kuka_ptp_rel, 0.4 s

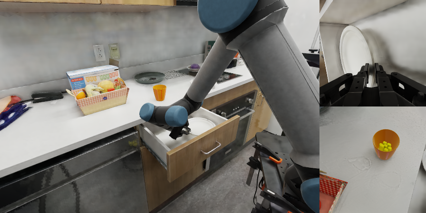R joints -184 -52 114 -135 -137 203, 486 -82 90, -26 -71 -65, 22 61 -76, 11. Camera 148 513 583, 58 -67 -45, -77 -63 -5

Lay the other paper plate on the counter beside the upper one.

PTP_REL {A1 0.19, A2 -1.19, A3 0.11, A4 1.17, A5 0.09, A6 0.09}
GRIP(0.3)
